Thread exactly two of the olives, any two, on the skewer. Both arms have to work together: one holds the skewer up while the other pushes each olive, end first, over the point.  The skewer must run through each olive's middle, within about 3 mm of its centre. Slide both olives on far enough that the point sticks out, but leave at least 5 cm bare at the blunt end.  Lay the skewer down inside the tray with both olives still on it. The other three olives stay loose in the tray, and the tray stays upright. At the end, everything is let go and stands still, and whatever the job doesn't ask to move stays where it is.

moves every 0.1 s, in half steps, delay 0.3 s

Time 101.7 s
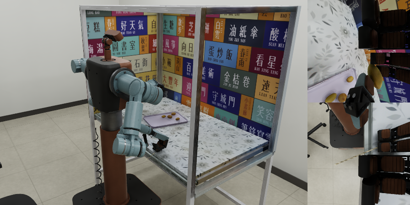C520 R494706616454588485412453492038e477656526 L513669764547587518571452552014e398670718

R505500496500510500500
R505500496500510500500
R504500498500508500500
R504500498500506500500
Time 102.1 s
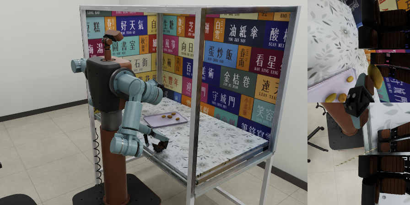C520 R495706615453588489412453500037e475657527 L513669764547587518571452552014e398670718

R504500498500506500500
R504500498500506500500
R504500498500506500500
R504500498500506500500
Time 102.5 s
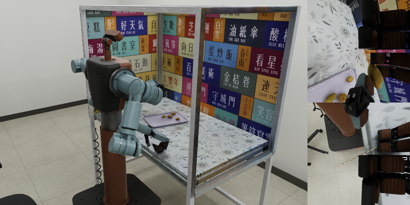C520 R496706614453588492412453504037e473657529 L513669764547587518571452552014e398670718

R502500497500506500500
R504500498500506500500
R504500498500506500500
R504500498500506500500
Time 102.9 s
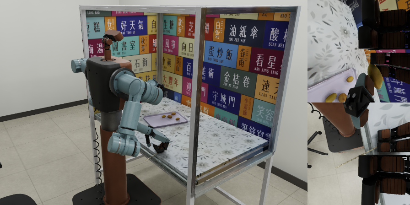C520 R497706614453588494412453508037e471658530 L513669764547587518571452552014e398670718

R504500498500506500500
R502500497
hold
hold
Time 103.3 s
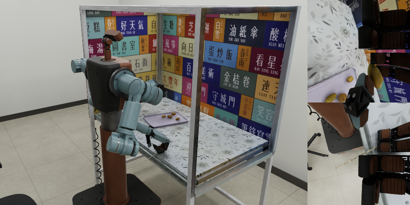C520 R498706613452588496413453513037e470658530 L513669764547587518571452552014e398670718

R499500502
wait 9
R500478500500500500490
R498458499500502500490
R490470476500526500500
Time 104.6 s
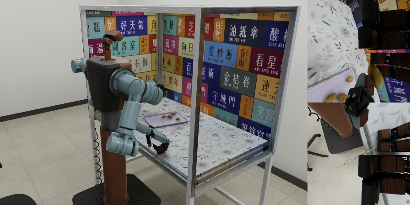C520 R498706613452588497413453513037e469658531 L513669764547587518571452552014e398670718

R482488450500550500500
R480504449498554499500
R483516456496554499500
R485520462497554500500
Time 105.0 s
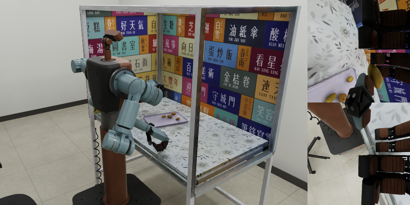C520 R496700607453588505417454530027e462657534 L513669764547587518571452552014e398670718

R486520465497556500500
R487524466496550499500
R488528472498544499500
R492530484498524499500
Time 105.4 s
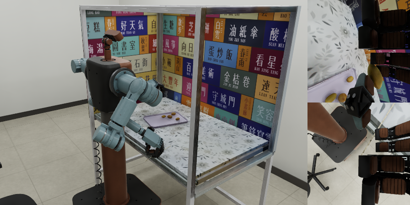C520 R493704597460589522437455564027e451655541 L513669764547587518571452552014e398670718

R497530498
R500524500
R500518500
R500512500
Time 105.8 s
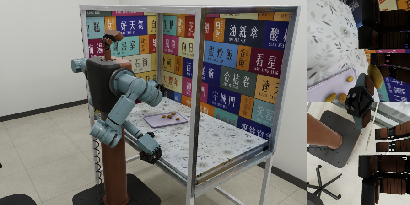C520 R492711594465589529451457575028e446655547 L513669764547587518571452552014e398670718

R500508500
R502504501
hold
hold
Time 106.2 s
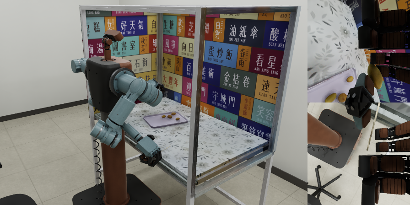C520 R491714594465589529451457575028e447655547 L513669764547587518571452552014e398670718

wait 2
R500500500502500501477
R500500500500500500477
hold
R500500500500500500505
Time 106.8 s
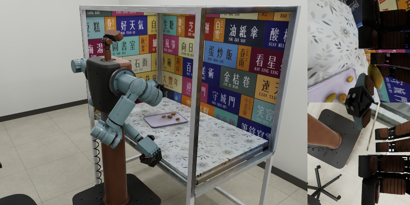C520 R492714594465589529451456575006e447656547 L513669764547587518571452552014e398670718

R500500500502500501505
hold
hold
hold
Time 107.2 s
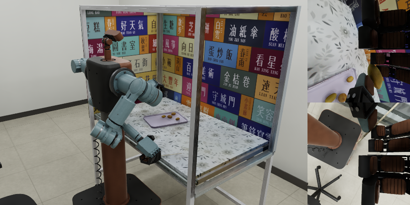C520 R492714594465589530451456575003e447655547 L513669764547587518571452552014e398670718

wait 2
R501500498500492500500
R504500498500484500500
R504500498500480500500
R504500498500478500500
R502500497498480499500
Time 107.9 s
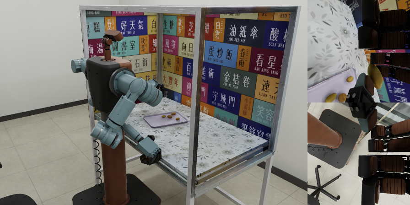C520 R492714594463589528447456572003e449655544 L513669764547587518571452552014e398670718

R504498498498480499500
R505500496500476500500
R505500496500480500500
R504500498500486500500
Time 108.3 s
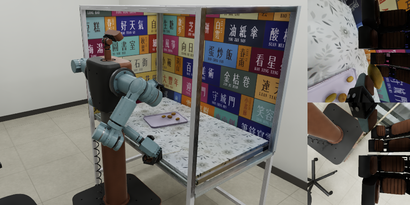C520 R493714593460589521436456563003e452654538 L513669764547587518571452552014e398670718

R503500500500488500500
R501500498500494500500
hold
hold
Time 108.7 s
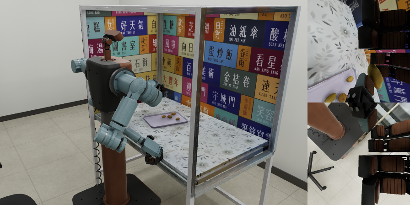C520 R494714593457589515428456554003e456653533 L513669764547587518571452552014e398670718

hold
R500500500500500500527
R500500500500500500527
R500500500500500500511
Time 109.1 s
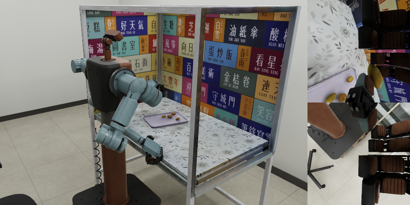C520 R494714593457589515428456554003e456653532 L513669764547587518571452552014e398670718

hold
hold
hold
hold
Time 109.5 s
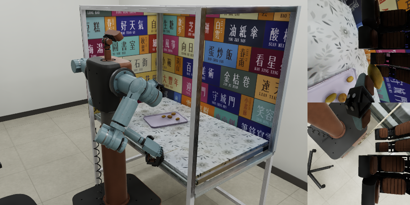C520 R494714593457589515428456554027e456653533 L513669764547587518571452552014e398670718

hold
R500500500500510500500
R500500500500518500500
R499498502500526500500
R500498500500534500500
R499500502500536500500
R498500503500536500500
R499500504502534501500
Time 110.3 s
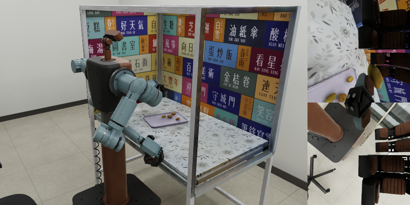C520 R494714593461589523439457567027e452655540 L513669764547587518571452552014e398670718

R500500503502534501500
R499500502500526500500
R499500502499516502500
R500500500500508500500
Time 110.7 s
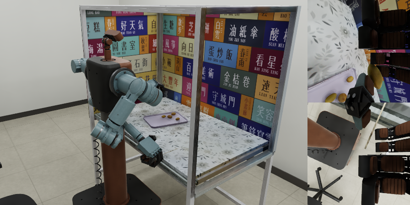C520 R494714593469589533460456580027e447656550 L513669764547587518571452552014e398670718

hold
hold
hold
R503500500499502502500
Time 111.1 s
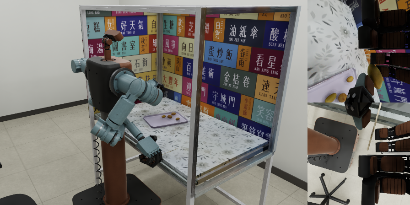C520 R494714593471589535466456583027e446657555 L513669764547587518571452552014e398670718

R504500498
R504498498500504500500
hold
hold
Re492494501
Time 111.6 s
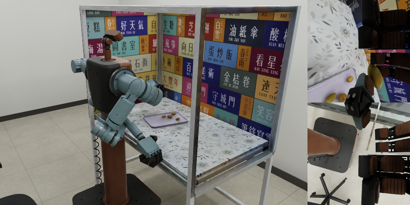C520 R494714592472589535467457584027e446657555 L513669764547587518571452552014e398670718

Re492494501
hold
hold
hold
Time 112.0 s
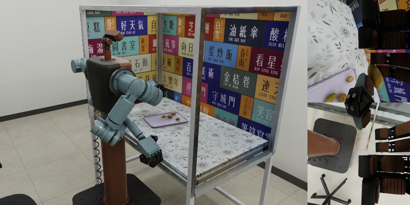C520 R494713593472589536468456584027e445657556 L513669764547587518571452552014e398670718

hold
R500502500
hold
hold
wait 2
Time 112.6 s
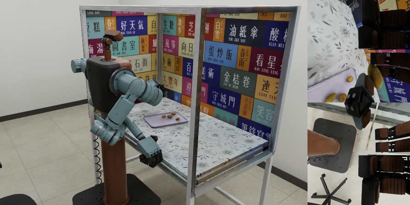C520 R494714592472589535468457584027e445657556 L513669764547587518571452552014e398670718

hold
R500500500500500500477
R500500500500500500477
hold
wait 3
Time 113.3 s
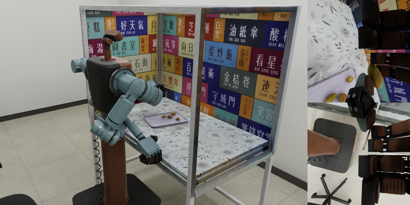C520 R494714592472589535468457584004e445657556 L513669764547587518571452552014e398670718

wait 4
R498478499
R497454498
R509460509503484500500
R519472518503466500500
R522482518500462500500
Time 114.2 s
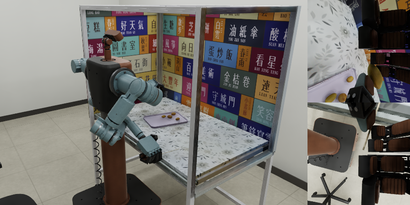C520 R494709592471589535468457585004e445656554 L513669764547587518571452552014e398670718

R523488519500462500500
R526490519501462498500
R526490519501464498500
R524490517501464498500
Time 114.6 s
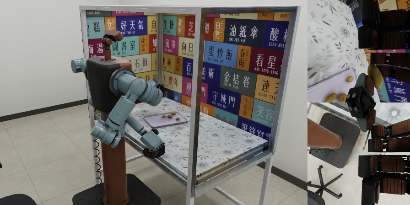C520 R498705596462589526447456572004e449657548 L513669764547587518571452552014e398670718

R524490517501462498500
R526482529498464496500
R531476539499468492500
R534466556501476488500
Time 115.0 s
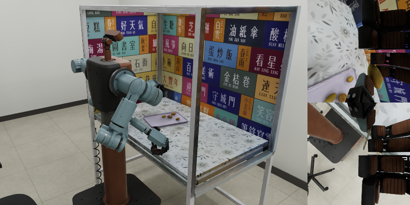C520 R503702600457589514428456553004e456658542 L513669764547587518571452552014e398670718

R534460566499482484500
R533458571500484483500
R534456569498484482500
R535456572500484483500
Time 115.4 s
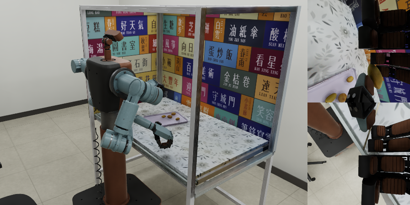C520 R510696611462593504415464538004e462663544 L513669764547587518571452552014e398670718

R535458572500482483500
R534458569498482482500
R534458569500484483500
R533456571500484483500
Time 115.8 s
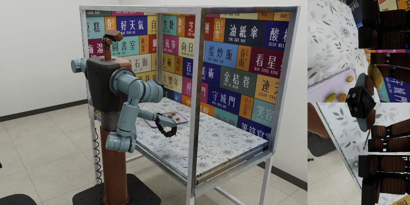C520 R518686626476597497406477526004e467668557 L513669764547587518571452552014e398670718

R533456571497484483500
R534456569498484482500
R534456569500484483500
R534458569497482483500
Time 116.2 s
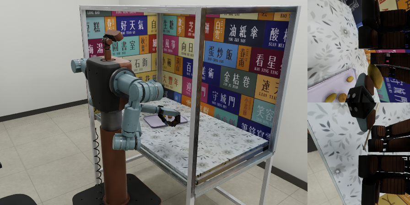C520 R525677642489599493401490513004e474671569 L513669764547587518571452552014e398670718

R534456569498482482500
R535456567500484483500
R535458567500484483500
R533458568498484482500
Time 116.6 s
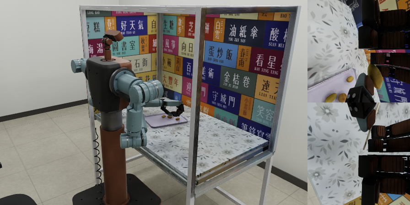C520 R532668657504599491400504499004e482672579 L513669764547587518571452552014e398670718

R531458569497484483500
R510472576500490490500
R489488581
R479494584
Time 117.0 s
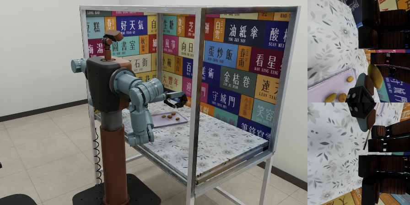C520 R539659672518598491402517486004e490670589 L513669764547587518571452552014e398670718

R477496584
R477498584e510460569
R477496584e513454568
R486494561
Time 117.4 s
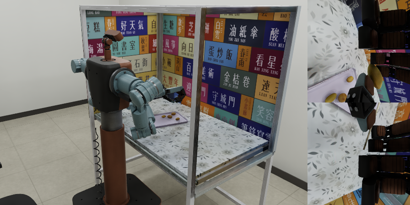C520 R536658690520598491403518486004e493664602 L513669764547587518571452552014e398670718

R489496539
R494498518
R499498504e509494504
Re510498503
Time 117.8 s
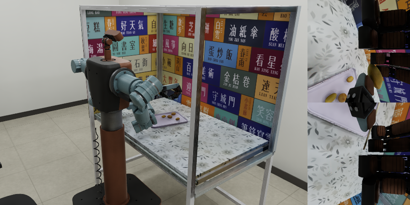C520 R532658704520598491403519485004e493658613 L513669764547587518571452552014e398670718

hold
hold
hold
L503496495503502502500
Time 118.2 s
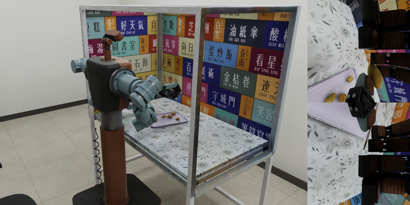C520 R532658705520598491403518485004e494656615 L513669764547587518571452552014e398670718

L504490491505502503500
L504484488508504503500
L506482485510504503500
L505486489509502501500
L505490494506502502500
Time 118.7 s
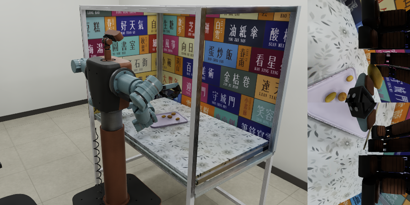C520 R532658705520598491403518485004e494656615 L514667762545587519573452549014e397670718

L502496497
hold
hold
hold
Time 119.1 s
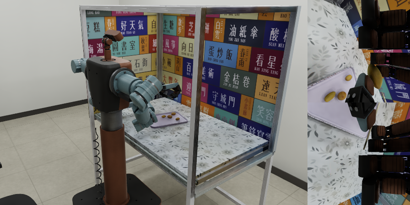C520 R532658705520598491403518485004e494656615 L515665761544587523574450545014e397670719

L500498500
L498496499
L498496499
L498498499
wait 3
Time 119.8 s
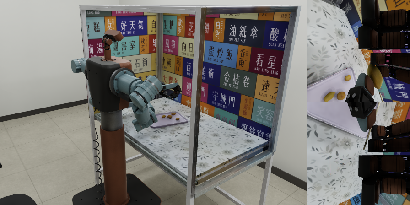C520 R532658705520598491403518485004e494656615 L514664761545586524574450545014e397670719

hold
L500500497
L502502494
L504502491
L503500490
L502498487
L502498487
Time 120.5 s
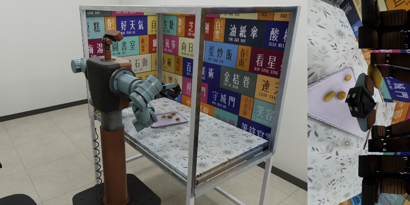C520 R532658705520598491403518485004e494656615 L515664760544586524574450545014e397670719

L504498488
L504498488
L504498488
L504498488
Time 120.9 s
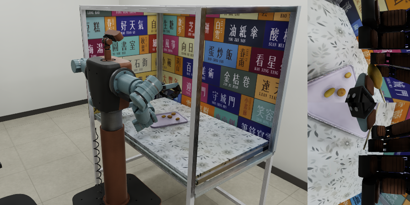C520 R532658705520598491403518485004e494656615 L515664757544587523574450545014e397670717

L501498491
L500500493
hold
hold
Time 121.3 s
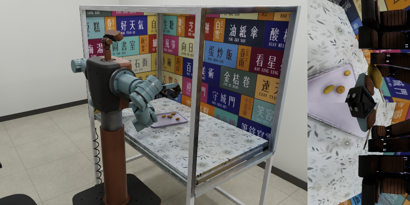C520 R532658705520598491403518485004e494656615 L516664755544587523574450545014e397669715

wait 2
L501500498
L502498497
L501500496
hold
L501500496
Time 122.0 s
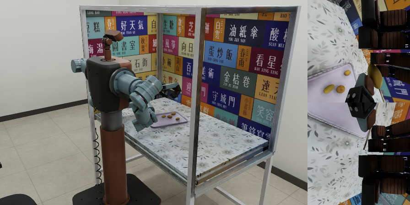C520 R532658705520598491403518485004e494656615 L516664754544587524574450545014e397669714

L501498496
L501500496
L502500494
L502498494
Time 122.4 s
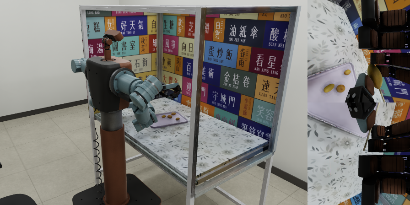C520 R532658705520598491403518485003e494656615 L516664754544587524574450545014e397669714

L501498496
L502500497
L502500494
L502498494
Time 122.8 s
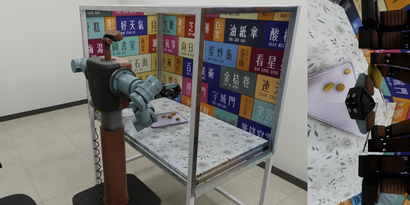C520 R532658704520598491403518485003e494656615 L516664753544587524574450545014e397669713

L502498494
L502500494
L502500494
hold
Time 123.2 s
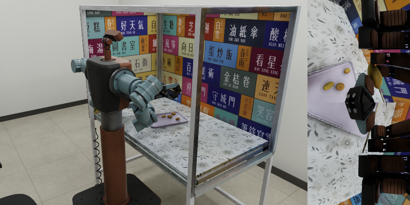C520 R532658704520597490403519486003e494656615 L517663752544587524574450545014e397669712

hold
L501500496
L502500494
L501500496
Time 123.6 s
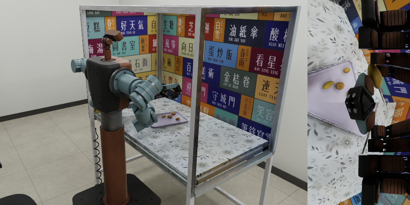C520 R533658704520597490403519486003e494656614 L517663751544586524574450545014e398668712

L501500496
L502498494
L502498494
hold
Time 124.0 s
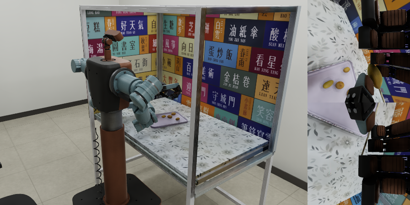C520 R533658704520597490403519486003e494656614 L517663751544586525574450545014e398668711

L501500498
L501500496
L502498494
L501500496
